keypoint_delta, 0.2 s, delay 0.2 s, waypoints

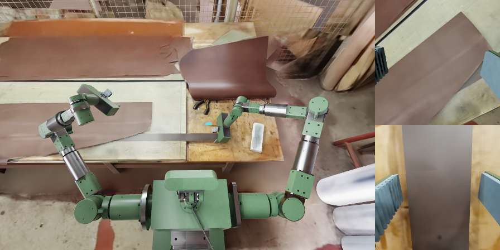R 175 1131 546, -24 97 0, -1 0 100, 66. L -358 804 571, 3 83 56, 79 33 -52, 86. Camera 1136, 0 88 48, 100 0 0

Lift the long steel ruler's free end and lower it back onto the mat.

R506425514502500488502500511 L500500500499501500499501500
